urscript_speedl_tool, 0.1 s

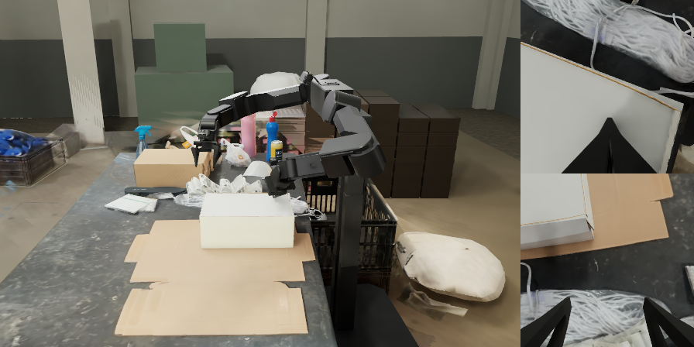R -224 613 1785, -8 83 -55, -99 0 14, 69. L 51 671 1606, -23 79 57, 93 1 37, 0. Camera 811, 0 34 94, 100 0 0

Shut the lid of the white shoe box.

speedl(in_tool([0.000, 0.000, 0.000, 0.00, 0.00, 0.00]), a=5) # right
rq_move(77) # right
speedl(in_tool([0.051, -0.004, -0.094, 0.00, 0.00, 0.00]), a=5) # left
rq_move(222) # left
